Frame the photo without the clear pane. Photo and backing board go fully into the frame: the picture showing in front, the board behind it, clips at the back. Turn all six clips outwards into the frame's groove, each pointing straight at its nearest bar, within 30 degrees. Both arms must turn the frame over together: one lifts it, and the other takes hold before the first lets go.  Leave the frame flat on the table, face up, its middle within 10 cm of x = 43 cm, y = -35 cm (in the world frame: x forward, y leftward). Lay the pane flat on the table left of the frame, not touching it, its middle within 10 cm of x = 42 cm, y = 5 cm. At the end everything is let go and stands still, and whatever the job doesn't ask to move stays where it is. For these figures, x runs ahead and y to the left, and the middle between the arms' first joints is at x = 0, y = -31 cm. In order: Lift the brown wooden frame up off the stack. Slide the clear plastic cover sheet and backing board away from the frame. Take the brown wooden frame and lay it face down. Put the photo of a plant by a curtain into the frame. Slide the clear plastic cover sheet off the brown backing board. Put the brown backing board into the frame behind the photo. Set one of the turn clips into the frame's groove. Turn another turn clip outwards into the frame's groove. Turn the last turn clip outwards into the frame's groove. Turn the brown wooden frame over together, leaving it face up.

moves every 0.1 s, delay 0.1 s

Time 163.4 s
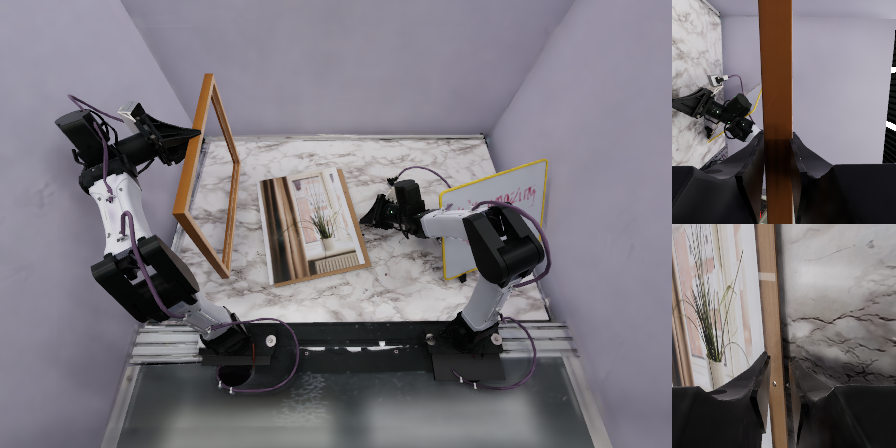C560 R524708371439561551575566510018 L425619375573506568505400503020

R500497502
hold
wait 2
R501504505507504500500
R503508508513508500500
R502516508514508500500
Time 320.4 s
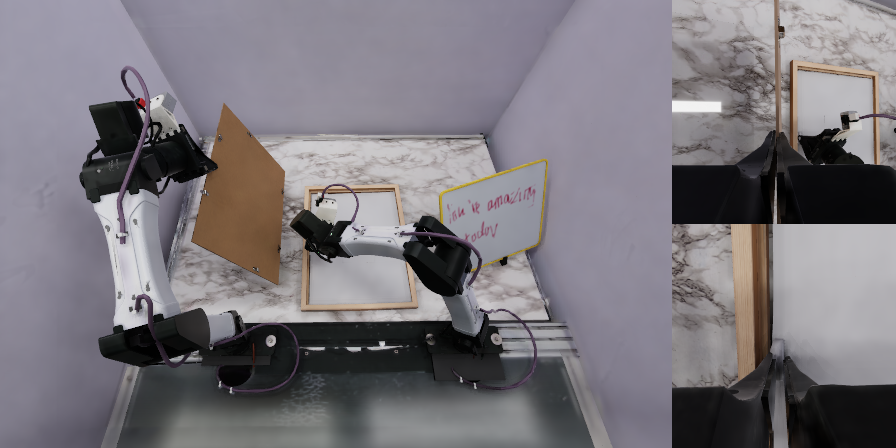C560 R483711354477575562596528501009 L432628361520556580592461505002

R493487505503501505492
R494491504503501504492
R496496503502501503492
R496498503
R497499503
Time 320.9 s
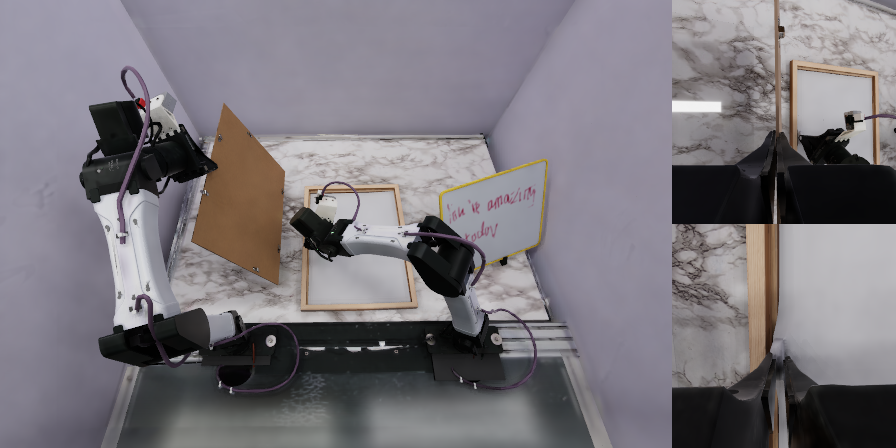C560 R482708355476574563595530502009 L432628361520556580592461505002

R498499502
R499500502
hold
R501502500
R502503500
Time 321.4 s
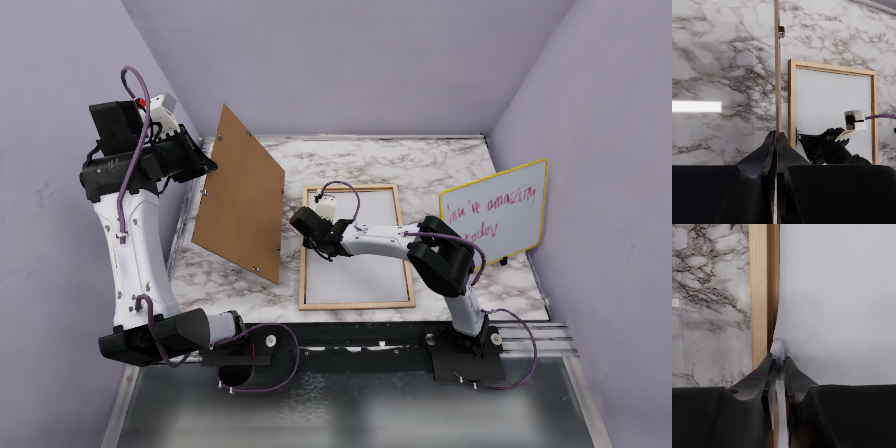C560 R481707356474572564595532502009 L432628361520556580592461505002

R502503500
R502503500
R502503499
R502503499
R501503499
R500503499
R498503499
R497503499
R497503499
R498503500
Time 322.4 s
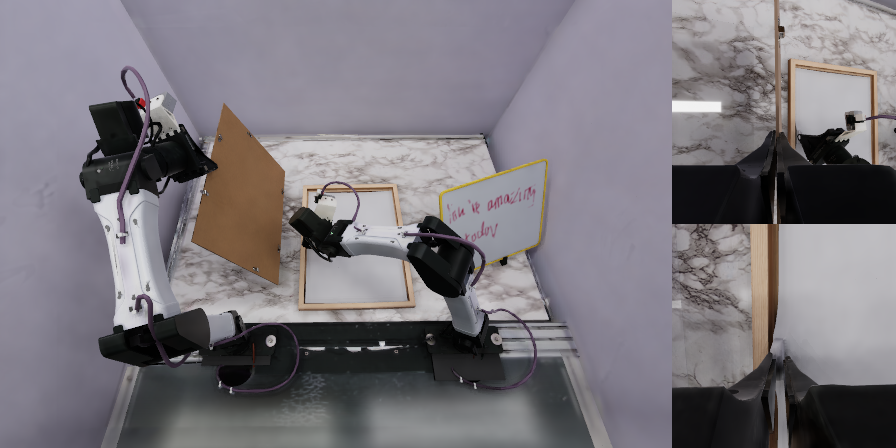C560 R481707355474572565595533502009 L432628361520556580592461505002

R499503500
R499504500
R499504500
R500506500
R502507499
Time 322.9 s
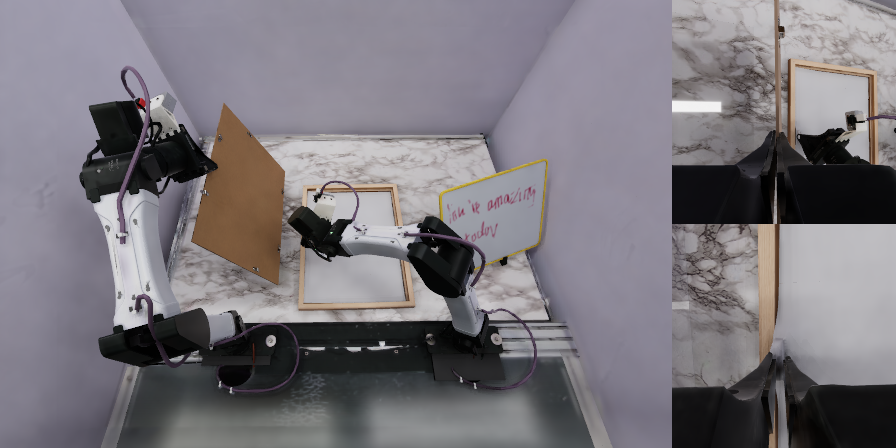C560 R480705356473571565594534502009 L432628361520556580592461505002

R502508499
R502507499
R502505499
R502503499
R502501499
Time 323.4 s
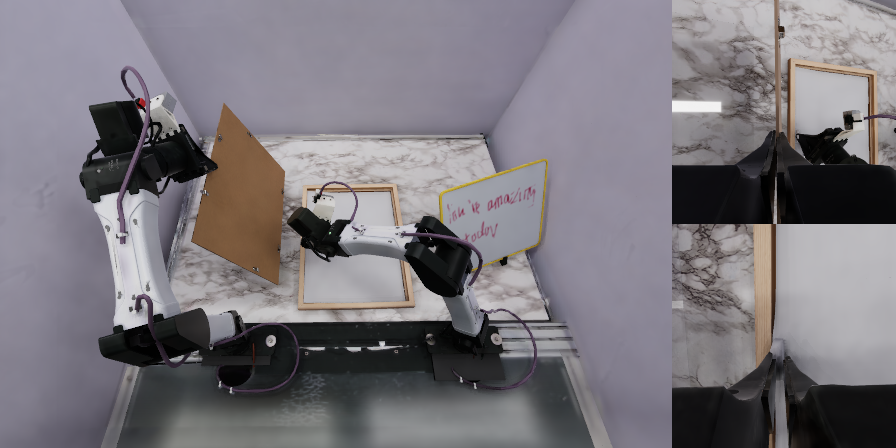C560 R480707356474572565595533501009 L432628361520556580592461505002

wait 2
R502500499
R502500500
R502500500500499500514
R502500500500499500514
R502499500500499500513
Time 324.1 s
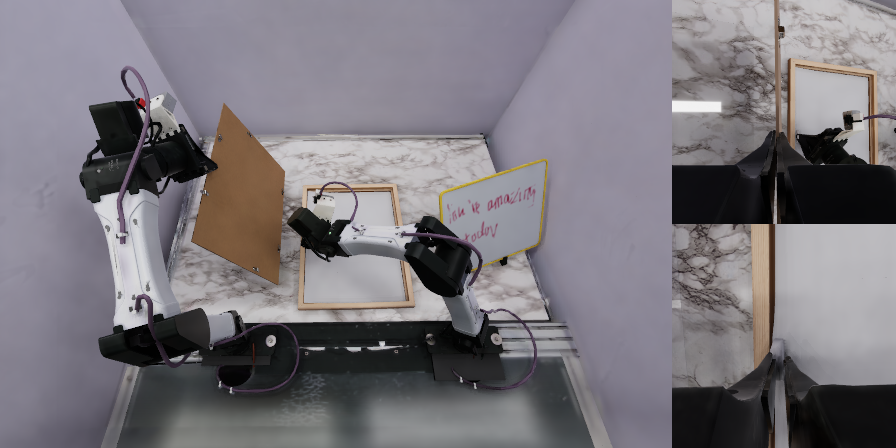C560 R480707356475572564595532501020 L432628361520556580592461505002

R502499500
R505490500
R508482499
R510474499
R511466498
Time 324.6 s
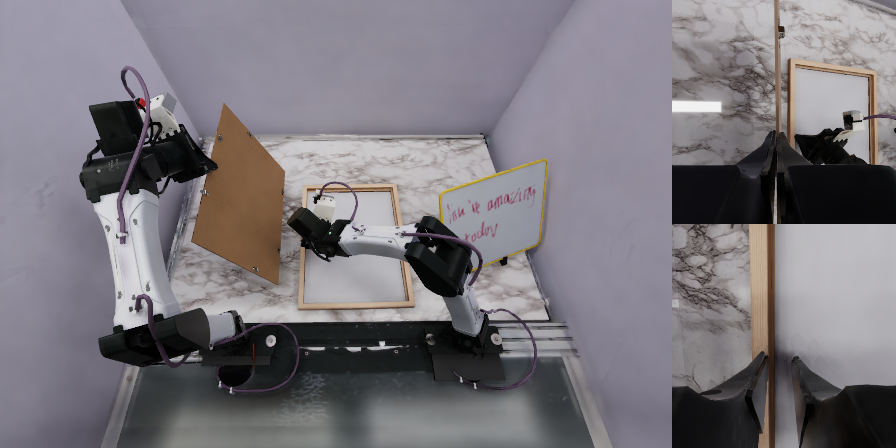C560 R481707355475573564595531501022 L432628361520556580592461505002

R509469499
R506477500
R504487501
R503492501
R502491502
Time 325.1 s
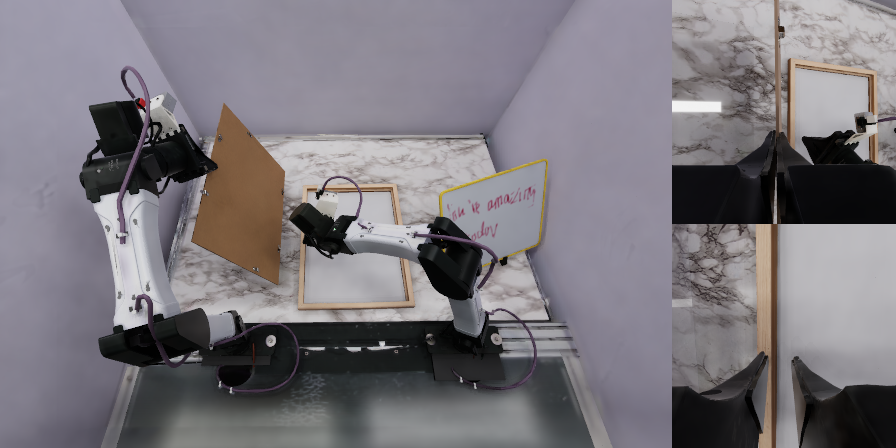C560 R483701354475572564595531502022 L432628361520556580592461505002

R502491502
R501491502
R500490502
R499492501
R498495500
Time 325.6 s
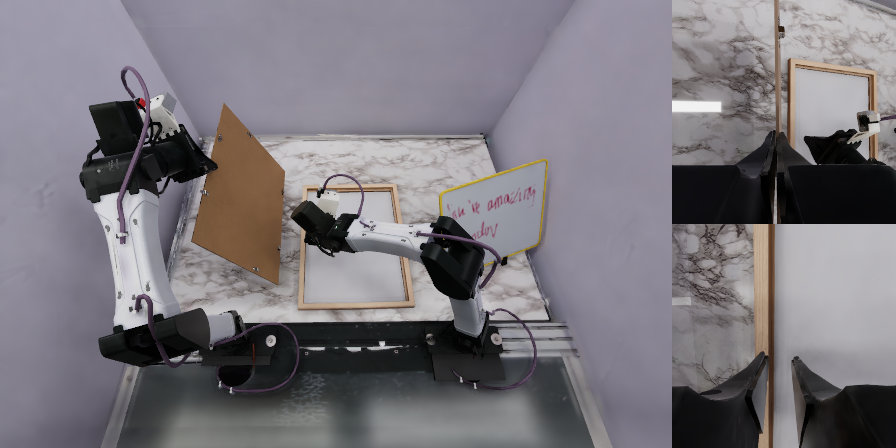C560 R483700355474573564595531502022 L432628361520556580592461505002

hold
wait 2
R509490497
R520480494
R530470491
R527478492
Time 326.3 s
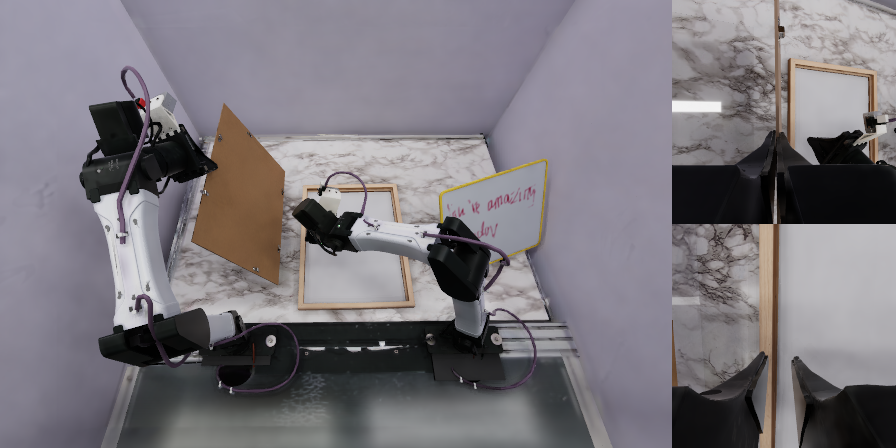C560 R486693354472571564594534503022 L432628361520556580592461505002

R529483491
R531491489498500496500
R538493484497500494500
R531495488497500495500
R529489487499501496505 L512502499500500499498
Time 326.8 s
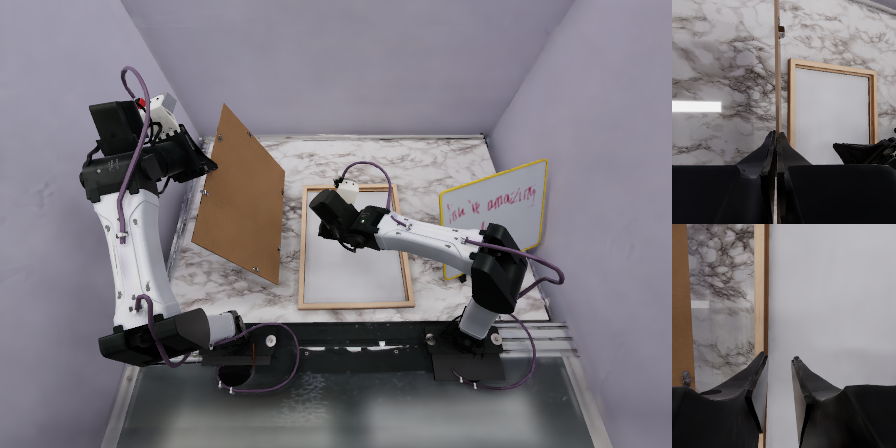C560 R496680351472570566593535503022 L432628361520556580592461505002

R530490486500501496505 L525503499500500498498
R536490482500501495500 L537504498500500496498
R529495486500501495500 L528499498501499496498
R529491487501501495506 L525495499503496496498
R530492487501502494506 L525495502504495496498
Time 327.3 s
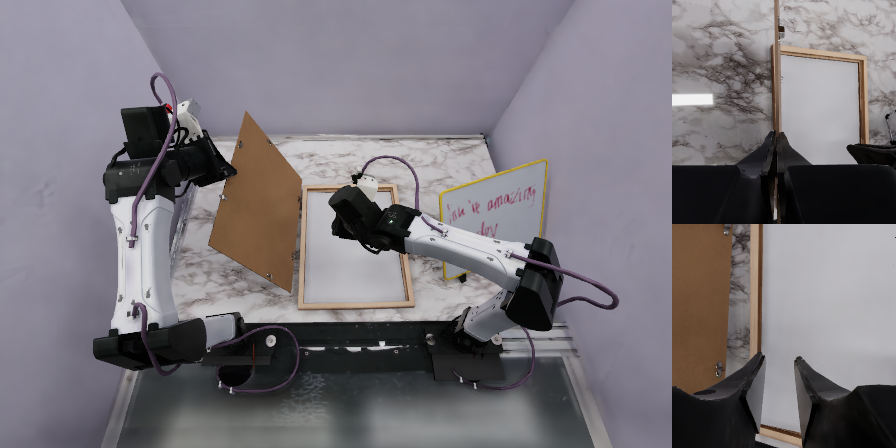C560 R504670347469567567592538504027 L444631360526558577591458501002

R537491484501502493500 L531498503503494496498
R530495488501503493500 L525497502503496496498
R530493488501503494505 L522495503503494495498
R531494488501503493505 L523495504504493495498
R535491486501503493500 L530495504504493495498
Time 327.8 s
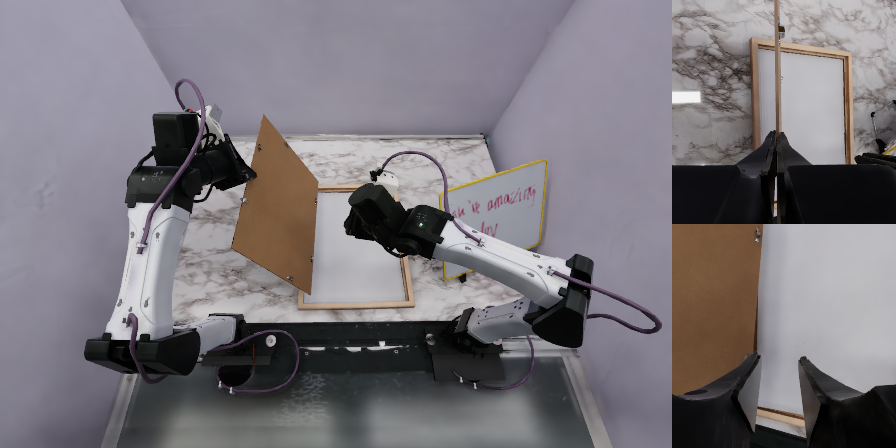C560 R514661342471566569593537504036 L455633360526558577590456503002

R528494489501502494500 L525494503504495495498
R529492489502502494505 L523493504504494495498
R529492489501503493505 L523493505505493495498
R532488486501503493500 L529494505505493495498
R525490490502503494500 L525493504505495495498
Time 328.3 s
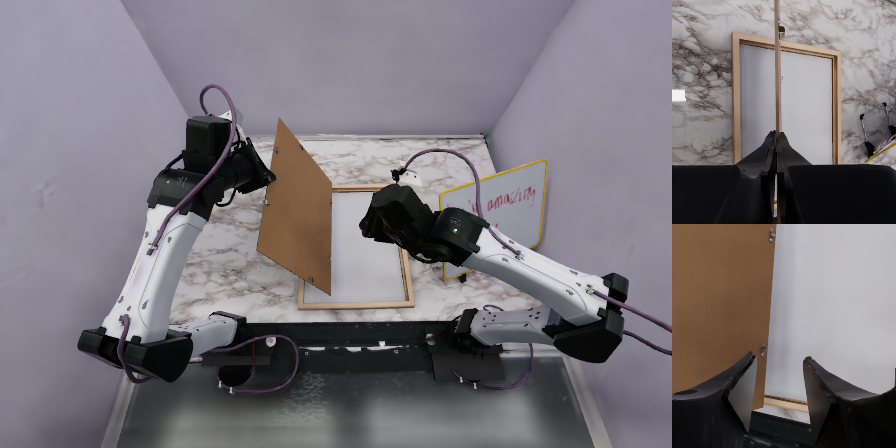C560 R523654337472565571593537504040 L466635359529558577588453502002

R525484491503503495506 L522493506505494494498
R526480491503503496506 L523494508505493493498
R529477488503502495500 L530496508505493493498
R522482491503502496500 L525494507505495494498
R523481490503502496505 L522500508505494492498
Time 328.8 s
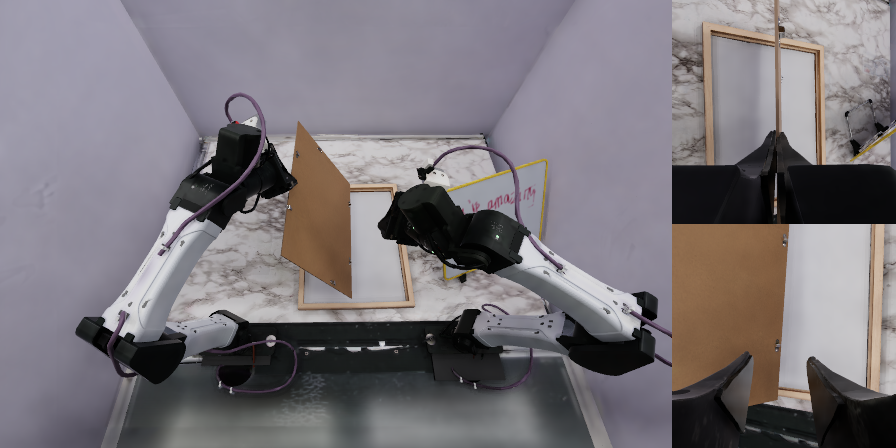C560 R535643332473562574593537503046 L480636356533555576586448500002

R524483490502502495505 L518508510505493490498
R528479488502502494500 L521515509504493488498
R522484491502502495500 L517504506505494490498
R523483491503502495505 L512497505508495486498
R525484490502502494505 L507494506511495484498
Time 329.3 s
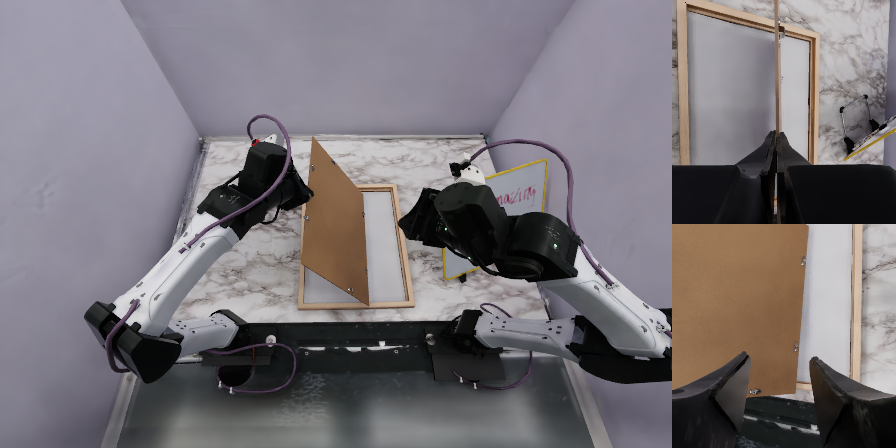C560 R544634327473559576593538503051 L487647356534557575583444504002

R528479489502502494500 L505503504511495482498
R521484492502502494500 L505498504509496486498
R523484491502502494506 L507496506509496484498
R522487492502502493506 L509493507510497483498
R522485492501503493500 L509499504509498483498
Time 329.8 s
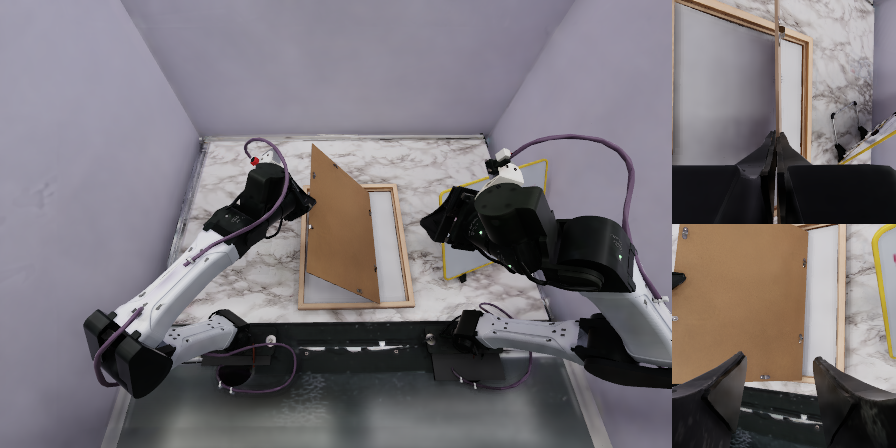C560 R553624322474556578593537504060 L487655355537549579576435505002

R521485494502503494500 L508498503508499484498
R514494497501503494500 L508488505508499487498
R506502501500503494500 L507489505508499488498
R500507504499503494500 L507491504508499488498
R497505505499503496500 L505493503507499488498
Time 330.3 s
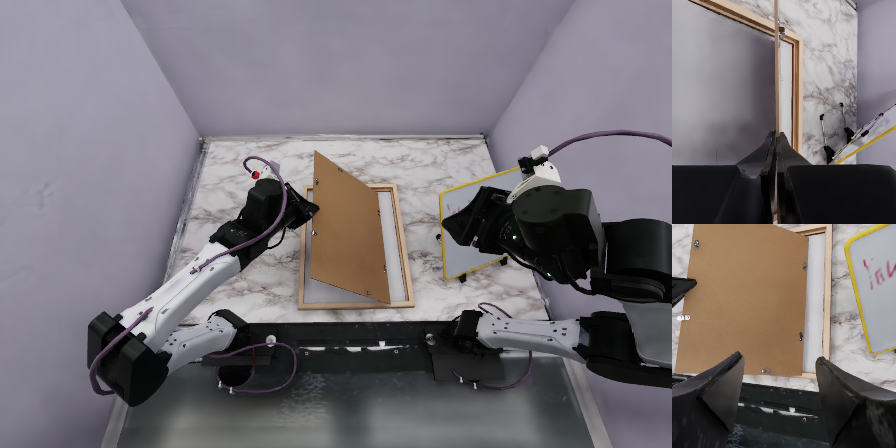C560 R560619319475555580593535505060 L489661354542544580569428504002

R495504506499503497500 L505493503507499489498
R494503506500503498500 L504491504507499490498
R494502506500503498500 L505491504507499491498
R495502505 L504491504507499492498
R497501503 L503492503507499492498
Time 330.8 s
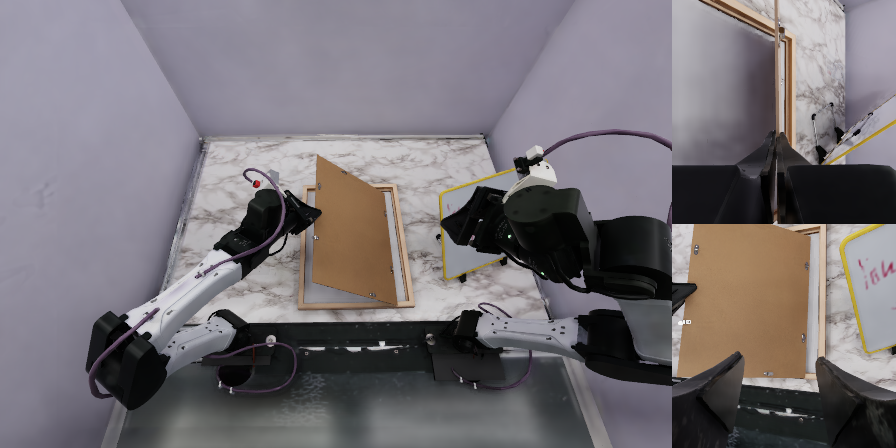C560 R559620320478556580594533503060 L490665354545540580563423503002

L502490504506498493498
R501498499 L501488504506498494498
L501486505506498495498
L501486505506498496498
L501485505506498496498
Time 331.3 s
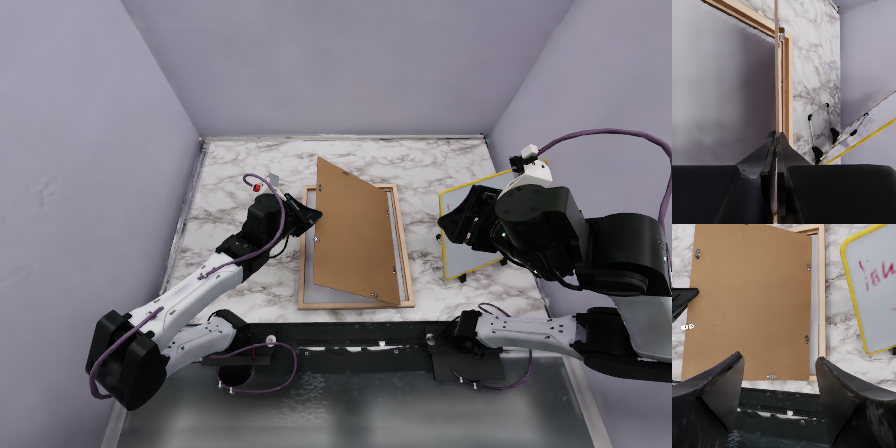C560 R558620320479556580594533502060 L490666353546538580561421503002

L501485505506498496498
L501486504505499496498
L500488503504499497498
L500491502503499498498
L500495501
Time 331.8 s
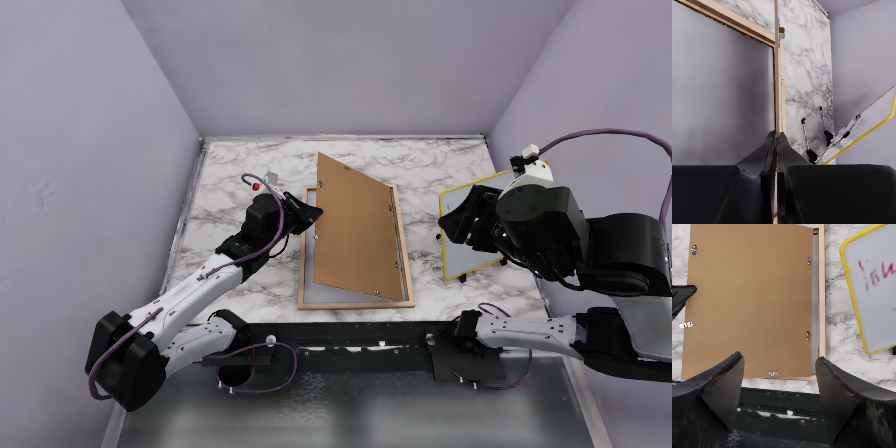C560 R559620320479556580594533502060 L491663354547533582559419499002

hold
hold
hold
hold
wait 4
L502505501
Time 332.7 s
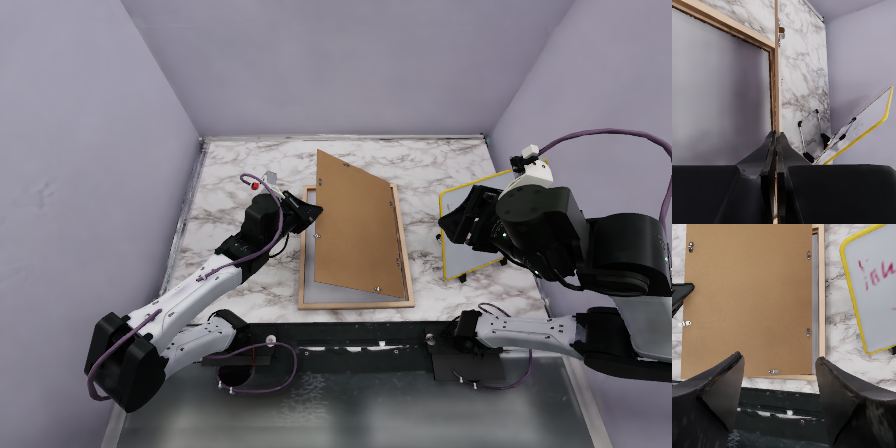C560 R559620320479556580594533502060 L491662355546532583558419499002

L504508502
L506510502
L506511503
L504514504
L502514504
L501515504
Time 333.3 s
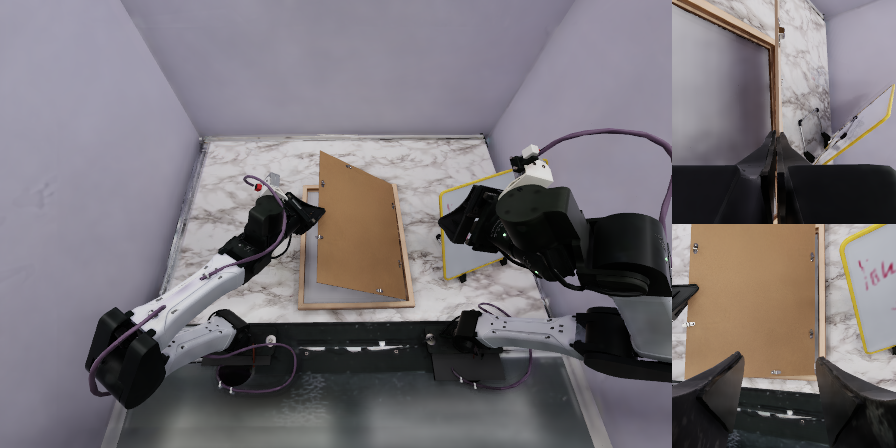C560 R559620320479556580594533502060 L492665354546532582558419499002

L501513503
L502509503
L502506503
L502504503
L501505503
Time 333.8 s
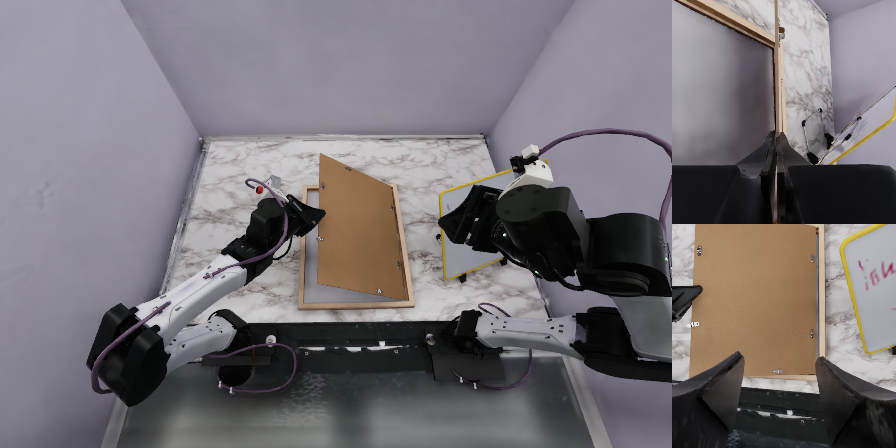C560 R559620320479556580594533502060 L492666355546532583558419499002

L501506502
L500506502
L500504501
hold
hold
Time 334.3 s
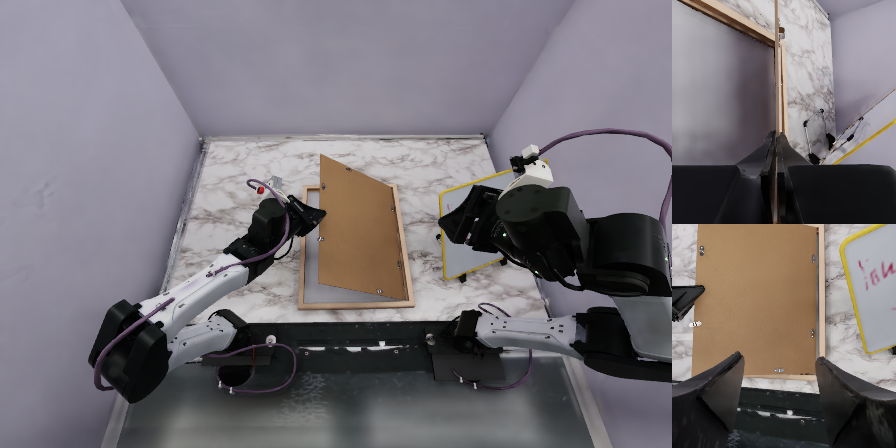C560 R559620320479556580594533502060 L493668355546533582558419500002

hold
hold
L500500497
L500500495
L501501493
L502502492
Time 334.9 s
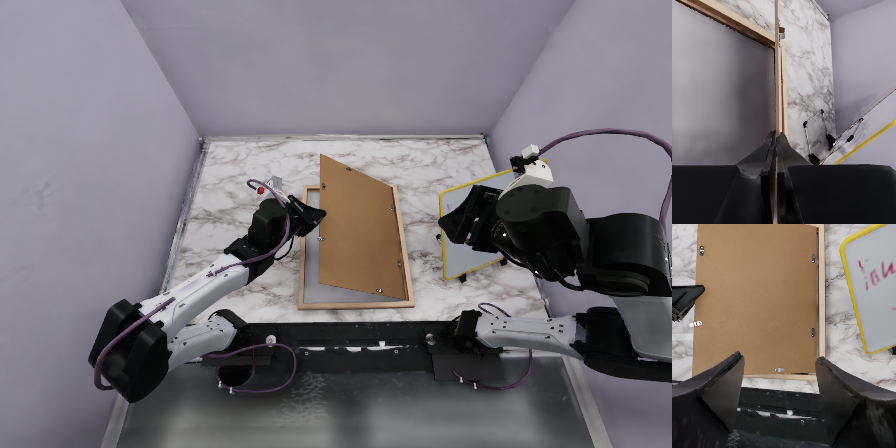C560 R559620320479556580594533502060 L493668355546532583558419499002

L504502493
L505502495
L504501498
L503503500
L502503500
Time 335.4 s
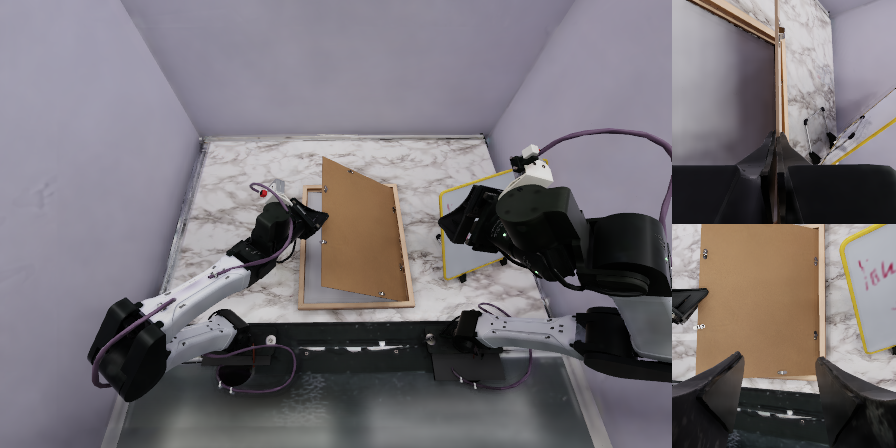C560 R559620320479556580594533502060 L494669354546533583559419499002

L502503500
L502502499
L501501499
L501501499
L501501499
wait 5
L494510499497501499514
L488519499495501497508
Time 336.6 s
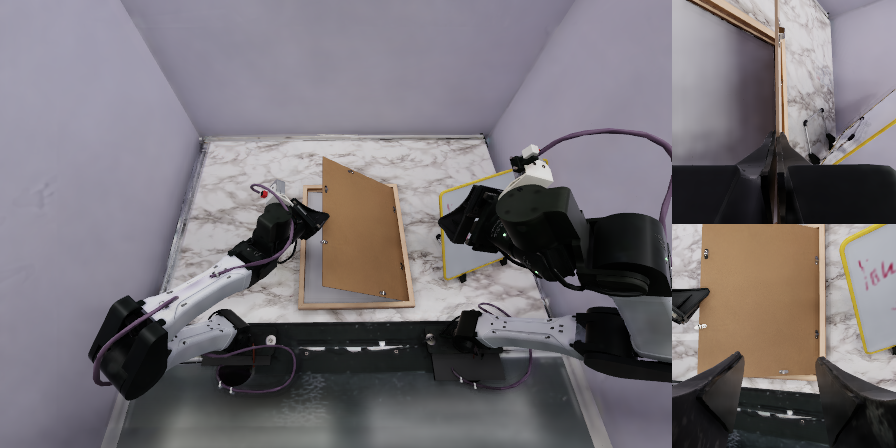C560 R559620320479556580594533502060 L495669354546532583558419500002

L483530499495500498508
L480541498494501502500
L481543497496501504500
L500500500500500500500
L500500500500500500500
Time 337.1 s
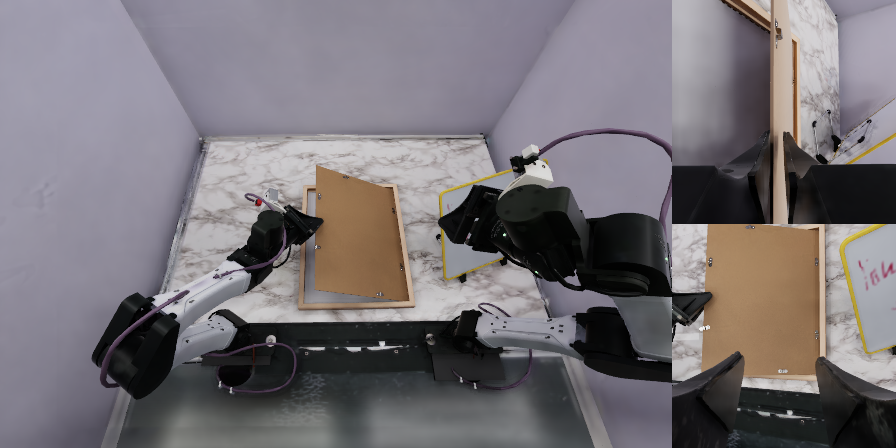C560 R559620320479556580594533502060 L489679354545534583556417504011

L502492501
L499496501
L498498501
L498499501
L497499501
L491511499497501504500
L485524498496502507500
L484534497495503511500
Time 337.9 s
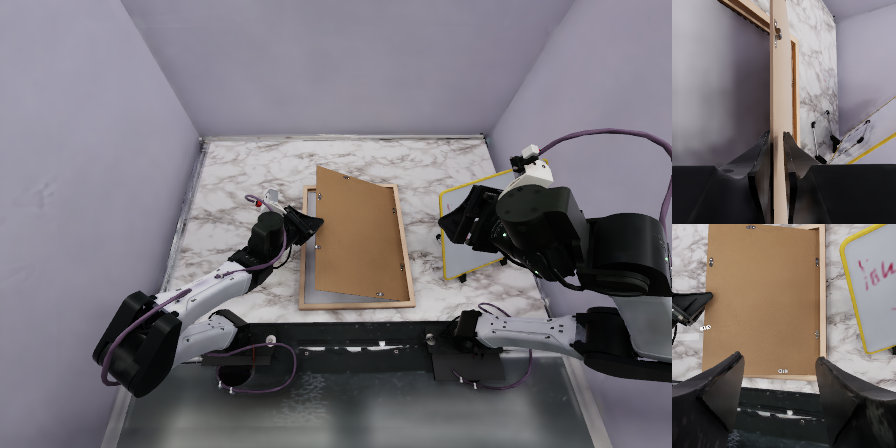C560 R559620320479556580594533502060 L490678354546532583555416502011

L484545495495502515500
L488550494495503516508
L489548494497502516508
L491538495498502513506
L491531496499501514505
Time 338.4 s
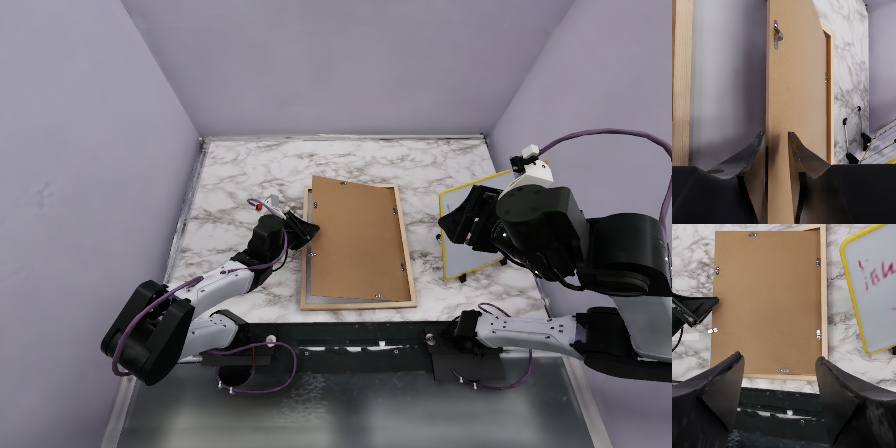C560 R559620320479556580594533502060 L486690354542540581564423505019

L493526498499501515505
L493525498499500515500
L493523497499500514500
L494520497499500513506
L495519497499501512506
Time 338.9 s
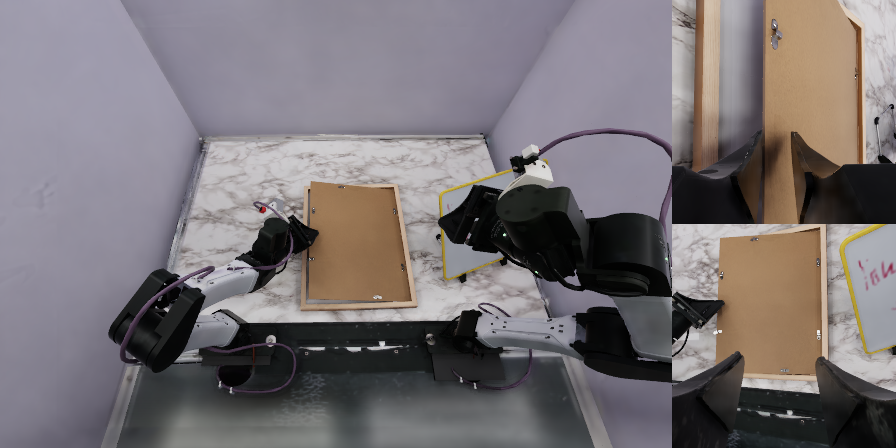C560 R559620320479556580594533502060 L484696354538545581573431504024

L495520497498500513500
L494520498498500514500
L495518498498500513500
L495515498498500511500
L496512499498500509500
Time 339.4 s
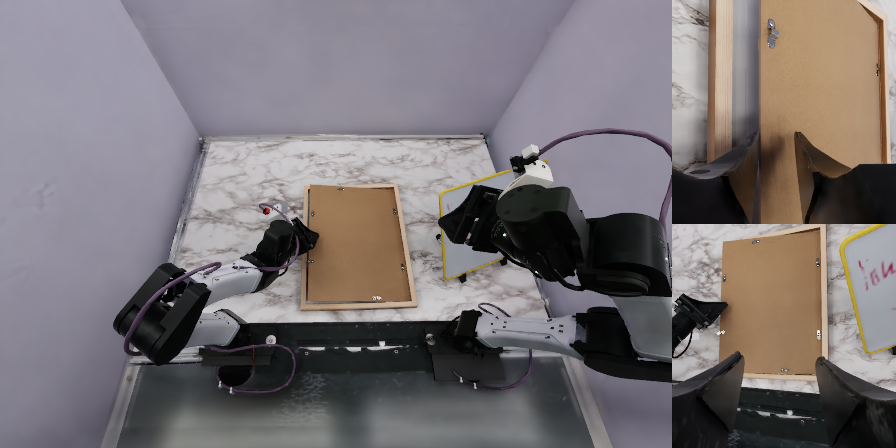C560 R559620320479556580594533502060 L484700353533548581579439504029

L496509499498501507500
L497508499498501506500
L497507499498501505500
L497507499498500505500
L497506499498500504500
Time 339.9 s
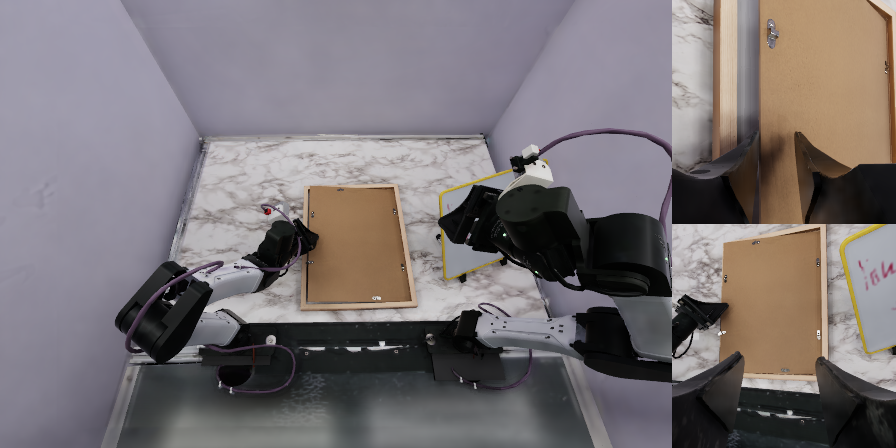C560 R559620320479556580594533502060 L484701353532549581581441503029

L498505499498500503500
L499503499
hold
hold
hold
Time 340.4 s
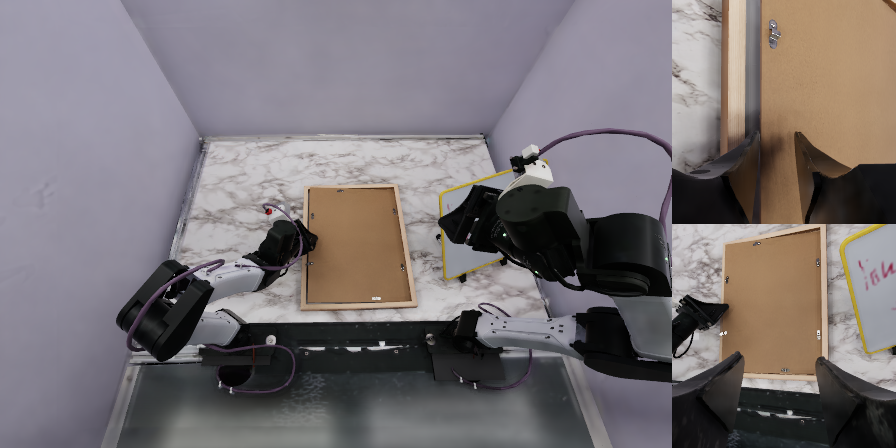C560 R559620320479556580594533502060 L483703353530552580583444505029

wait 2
L497499500500500501500
L493500500500500503500
L489498500500500505500
L486495500501500505500
L488492501501500504500
L485488500500500505500
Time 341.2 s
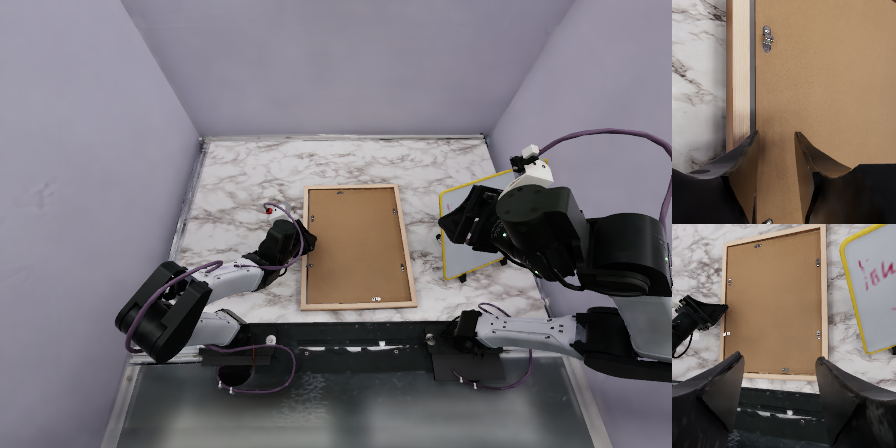C560 R559620320479556580594533502060 L481702353529552580585447503029

L484487498499500506500
L486490497498500505500
L489497496498500504500
L491505495497500503500
L492509494496500503500
